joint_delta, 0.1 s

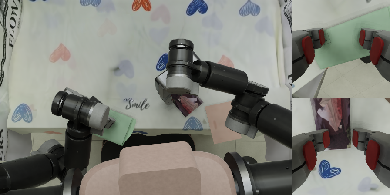R joints -50 119 -154 75 31 -119 48, 309 -118 24, -8 -5 -100, -48 88 0, 58. L joints -101 -122 -55 111 -156 130 22, 269 164 22, 9 -9 -99, -75 -67 -1, 90. Camera 81 16 1173, 19 -2 -98, -11 -99 0

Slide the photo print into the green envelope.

R499496500503501500494499 L500500500500500500500499
